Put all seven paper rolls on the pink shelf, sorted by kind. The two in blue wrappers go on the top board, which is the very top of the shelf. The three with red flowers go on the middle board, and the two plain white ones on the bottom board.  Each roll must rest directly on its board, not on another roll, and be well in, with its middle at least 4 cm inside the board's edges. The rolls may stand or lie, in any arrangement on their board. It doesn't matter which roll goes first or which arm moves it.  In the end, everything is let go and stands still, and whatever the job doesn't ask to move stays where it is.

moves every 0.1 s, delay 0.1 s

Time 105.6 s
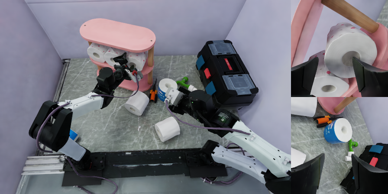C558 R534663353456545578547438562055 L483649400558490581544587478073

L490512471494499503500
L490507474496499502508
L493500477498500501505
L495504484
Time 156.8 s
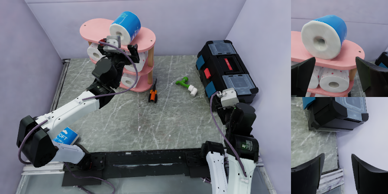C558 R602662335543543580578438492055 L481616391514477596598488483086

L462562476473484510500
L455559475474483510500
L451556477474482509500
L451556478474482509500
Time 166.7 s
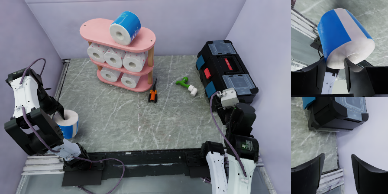C558 R602662335543543580578438492055 L401681324502598483568511572035

L515520537522492484490
L511522543524492486490
L508524546525493489490
L505525548525494492490
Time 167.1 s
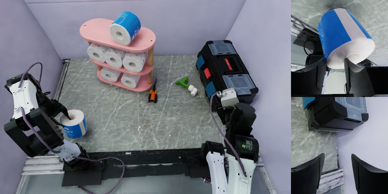C558 R602662335543543580578438492055 L409683325521597489562495578035

L500522544523496496490
L496518540520497499490
L493514537519498502490
L491513535517498503490
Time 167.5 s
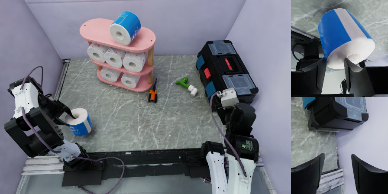C558 R602662335543543580578438492055 L412686328529596496559486579035

L491512533517498503490
L491512533516498503490
L491512533516498503490
L490511532515498504490
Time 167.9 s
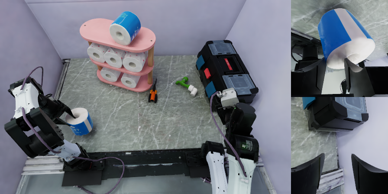C558 R602662335543543580578438492055 L413686329530595498559483579035

L488509530514498505490
L487508527513499505490
L487506523511499506490
L488505518508500505490
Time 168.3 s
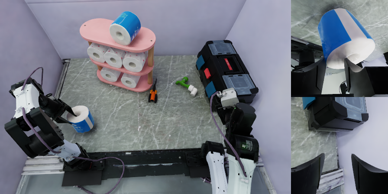C558 R602662335543543580578438492055 L412688333531595504558478579035

L490504514506500505490
L492503510505500504490
L494502507503500503490
L496501504
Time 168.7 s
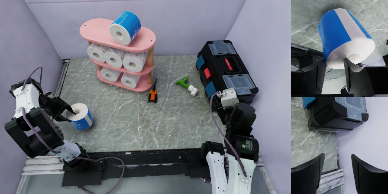C558 R602662335543543580578438492055 L410689336527596510558476578035

hold
hold
hold
hold
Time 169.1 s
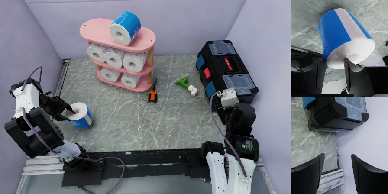C558 R602662335543543580578438492055 L409689337526596511558475577035

L499508498502500502490
L498515497505500503490
L500519495505500503490
L499518496505500503490
L498512499504500502490
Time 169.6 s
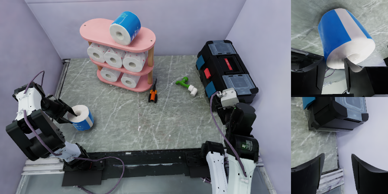C558 R602662335543543580578438492055 L411693335526596512558475577035

L498509500502501501490
L498505501
L498503501
L498503500
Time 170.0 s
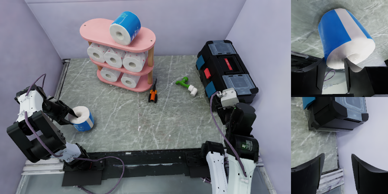C558 R602662335543543580578438492055 L410695335524596514558474577035

L499503499
L499502499500501500526
L499502498500501500526
L499501499500501500527
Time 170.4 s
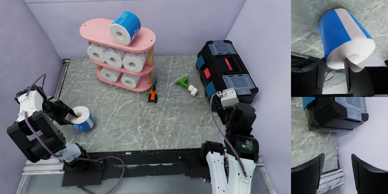C558 R602662335543543580578438492055 L410696335524596514558474577047

L499500499500501500505
L500493494499502500510
L501485490498503499508
L500478490498502499512
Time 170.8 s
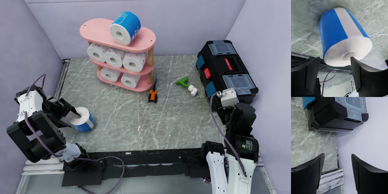C558 R602662335543543580578438492055 L410696335525596514559474576067

L497473492500501500507
L494475498501500502513
L494479500502498502508
L497485500501499501506
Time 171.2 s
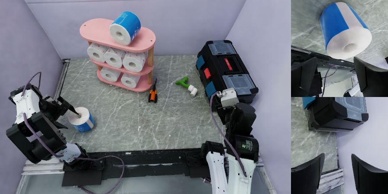C558 R602662335543543580578438492055 L409691333525596514559474576081

L498490500
L499491500
L499492501
L498492501
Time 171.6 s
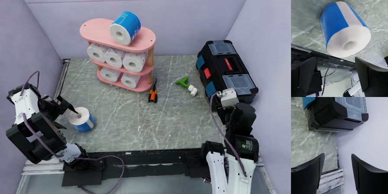C558 R602662335543543580578438492055 L409690333526596513559474577083

L498492502
L498493502
L499495501
L500498499
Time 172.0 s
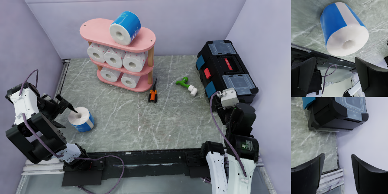C558 R602662335543543580578438492055 L408688333525596514559473576083

hold
hold
hold
hold
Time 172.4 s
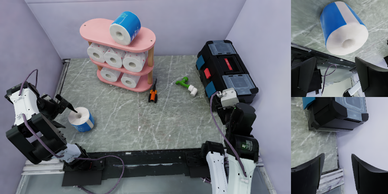C558 R602662335543543580578438492055 L408687333525596514559473576083

L493494502497495509500
L486486503495491519500
L487485512496490527494
L492487520498491531494
L503497525500494530491
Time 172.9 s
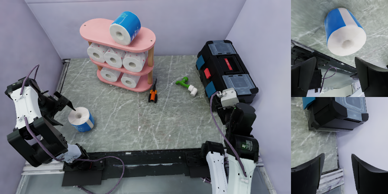C558 R602662335543543580578438492055 L407684335510599513560483578080

L508503530503495529495
L511505532506495526493
L513506530508495523500
L511509523508495519494
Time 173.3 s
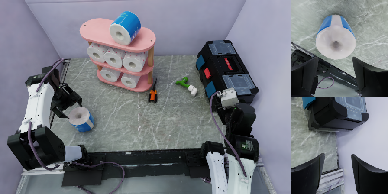C558 R602662335543543580578438492055 L413683342487598515566497575072

L511512518507495516500
L508510513505496512500
L507507510504498509500
L501505507504498506500
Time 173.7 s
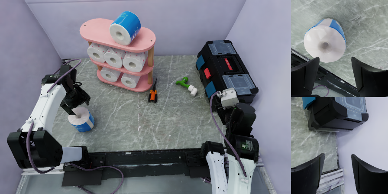C558 R602662335543543580578438492055 L418685346477595519568502573068

L497505505503497505500
L495505505502497505500
L495505504502497505500
L495506504502497504500
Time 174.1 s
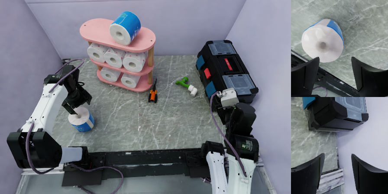C558 R602662335543543580578438492055 L419684347476595521569502573068

L496506504502497504500
L496505504501498503500
L497502504501498503500
L498501503
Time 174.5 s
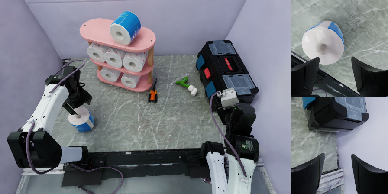C558 R602662335543543580578438492055 L418686347473594521567503574068

hold
hold
L500502499
L501502499
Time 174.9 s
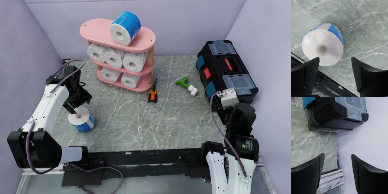C558 R602662335543543580578438492055 L418685348471593522566503575068

L501502499
L501502499
L501501499
L501501499
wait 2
L501510503502501499500
L502519507504502498500
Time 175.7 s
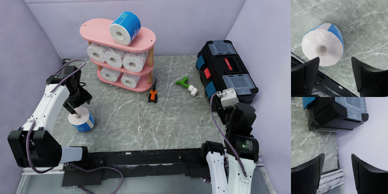C558 R602662335543543580578438492055 L418686348471593521566504575068

L502526507504501498500
L502523510506501498500
L502520510506501498500
L502519509505501498500
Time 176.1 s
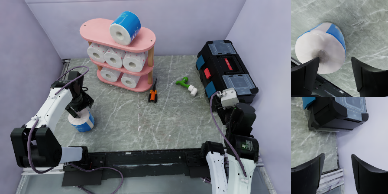C558 R602662335543543580578438492055 L418695347471594520566505575068

L502515506504501498500
L502511502502501499500
L502508500
L502506499
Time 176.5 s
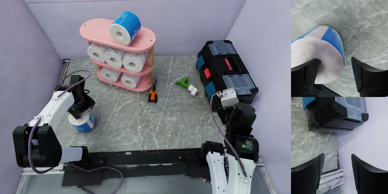C558 R602662335543543580578438492055 L418700349471593523566503575068

L501504498
L501504497
L501502497
L501501497
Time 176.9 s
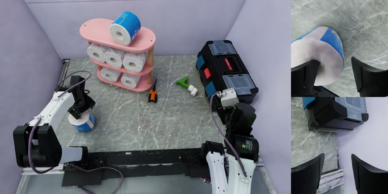C558 R602662335543543580578438492055 L418701349471593523566502575068

L501500497499501499460
L501500497499501498460
L502500498499501498460
L503499499500501498460
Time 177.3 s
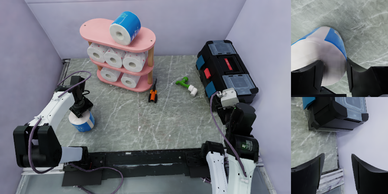C558 R602662335543543580578438492055 L418701348470593522566503575041

L506487496498500496461
L508475492497499493462
L512459496501497489463
L514446503508495486463
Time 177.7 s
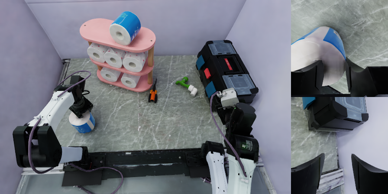C558 R602662335543543580578438492055 L419699346474594520567503574038

L513432510517490482490
L511422511522487480490
L509412517528485479490
L508407522532485479490
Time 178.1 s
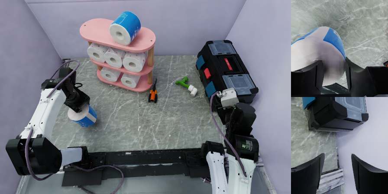C558 R602662335543543580578438492055 L422681350486594531559483579037

L509405524535486480490
L509405524536487481490
L512402524538490482490
L513399525541492483490
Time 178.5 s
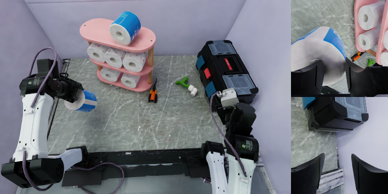C558 R602662335543543580578438492055 L424657357493583556542452577037

L510394528544492485490
L507389529547491487490
L505389531548491487490
L505389531549492487490
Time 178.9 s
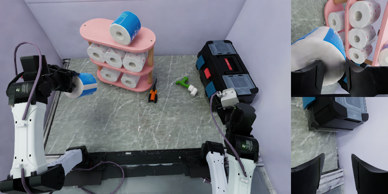C558 R602662335543543580578438492055 L426635363495563578528426561037

L505390530550493487490
L504390529550493488490
L504393527548494488490
L504398524545495487490
